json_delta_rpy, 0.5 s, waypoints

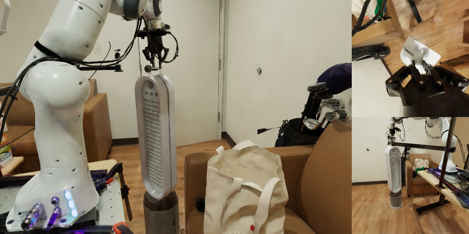R 394 586 395, 3 1 -100, -86 50 -2, 30. Camera 118 -634 507, 27 92 -29, 95 -30 -3

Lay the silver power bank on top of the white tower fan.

{"arm": {"position": {"x": -10.6, "y": 19.7, "z": 4.3}, "rotation": {"roll": -0.5, "pitch": 1.6, "yaw": 4.3}, "grip": 0.00}}
